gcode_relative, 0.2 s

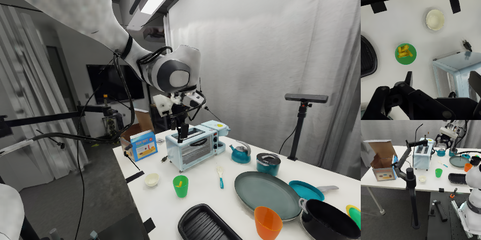R 250 -428 311, 32 6 -95, 92 -25 30, 88. Camera -188 -173 538, 80 -52 -29, -57 -82 -9

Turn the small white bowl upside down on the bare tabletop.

G91 G1 X6.6 Y17.4 Z-15.9 A3.7 B-3.6 C-6.5 S88.4
